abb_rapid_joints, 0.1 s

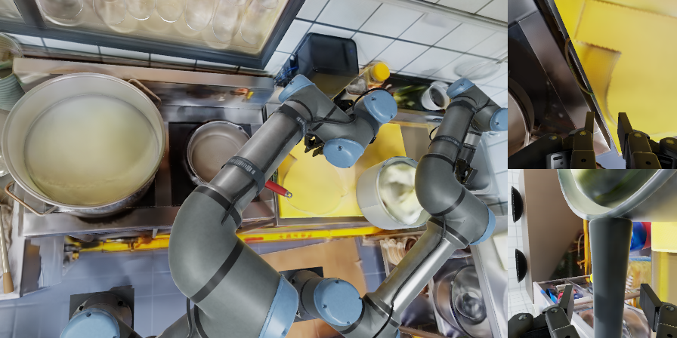R joints -130 -154 -26 -149 66 -110, 316 -891 160, -86 20 -48, 49 -1 -87, 62. L joints -134 -125 -62 -84 92 -20, 435 -291 221, 0 3 -100, -43 -90 -3, 23. Camera 147 190 1036, 26 -32 -91, -9 -95 31
T_ROB_R: MoveAbsJ [-130.4,-154.2,-25.8,-148.9,66.3,-110.3], vmax, fine, tool0;
T_ROB_R: g_MoveTo 61.6;
T_ROB_L: MoveAbsJ [-133.7,-124.8,-61.7,-84.4,91.6,-19.6], vmax, fine, tool0;
T_ROB_L: g_MoveTo 22.9;

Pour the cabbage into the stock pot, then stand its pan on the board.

T_ROB_R: MoveAbsJ [-130.3,-155.1,-25.1,-150.3,65.8,-109.2], vmax, fine, tool0;
T_ROB_L: MoveAbsJ [-134.2,-125.0,-60.1,-84.4,90.1,-16.5], vmax, fine, tool0;
T_ROB_L: g_MoveTo 22.6;
